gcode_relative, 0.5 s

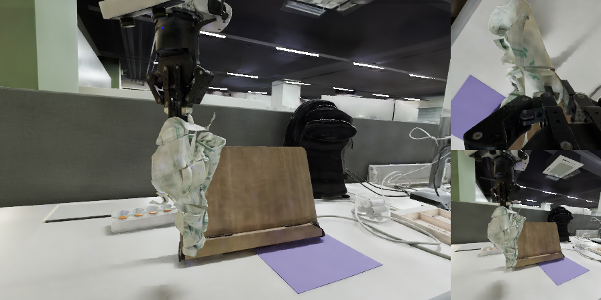R 451 245 312, 0 -3 -100, 78 63 -1, 16. Camera 50 318 309, 92 -38 -11, -38 -92 5

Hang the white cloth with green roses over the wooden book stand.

G91 G1 X15.7 Y-68.4 Z8.6 A0.2 B-0.2 C-12.2 S0.0
